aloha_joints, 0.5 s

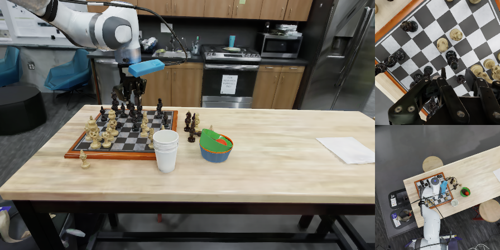R joints -7 13 -3 -106 2 121 -77, 613 -108 133, 1 0 -100, -91 41 -1, 39. Camera -68 -456 467, 85 16 -49, 21 -98 3
[-0.124, 0.219, -0.058, -1.849, 0.033, 2.108, -1.351, 0.44]

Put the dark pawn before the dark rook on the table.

[-0.137, 0.455, -0.083, -1.477, 0.052, 1.958, -1.136, 0.45]
